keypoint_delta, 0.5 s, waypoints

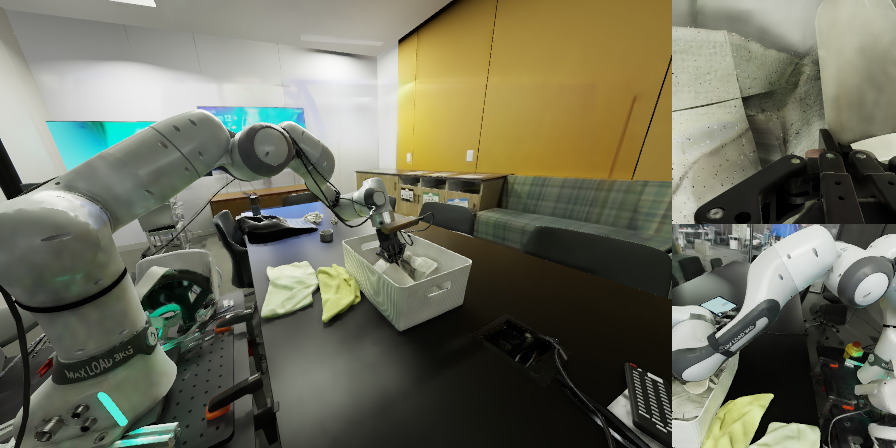R 206 419 726, 22 93 -28, -91 9 -41, 4. Camera 509, -2 30 95, 100 6 0

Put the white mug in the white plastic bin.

R504510503498501502506501506
